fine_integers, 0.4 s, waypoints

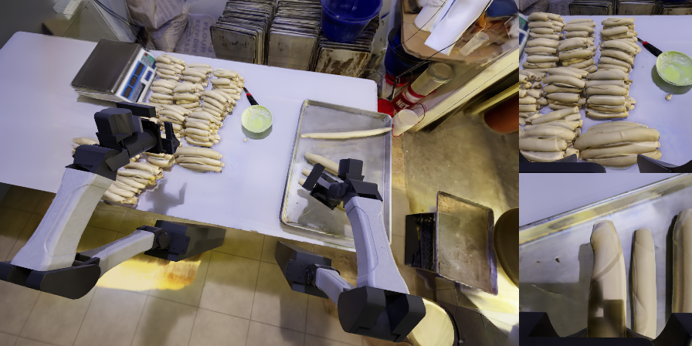R 293 -305 104, 20 18 -96, 92 -36 13, 41. L 339 307 231, 74 0 -67, 1 -100 0, 74. Camera 113 -75 794, 30 7 -95, 21 -98 -1
29256,-30471,10439,-25251,-17588,-4279,4149,33872,30680,23076,-28737,-125,-12659,7400

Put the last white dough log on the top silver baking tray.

29268,-33183,8610,-24568,-17941,-4262,3961,33870,30684,23070,-28744,-127,-12641,7400
